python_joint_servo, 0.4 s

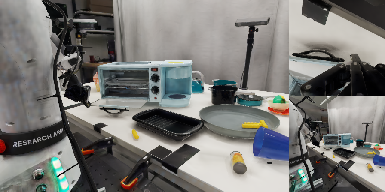R joints -22 -31 95 -172 -4 185 52, 246 284 64, 52 1 -86, -40 89 -23, 0. Camera -76 -405 286, 66 70 -26, 72 -69 -4
arm.servo_j([-0.391, -0.547, 1.651, -3.006, -0.063, 3.222, 0.911])
arm.gripper.move(0.000)

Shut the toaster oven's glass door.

arm.servo_j([-0.757, -0.613, 1.956, -2.896, -0.100, 3.317, 0.958])
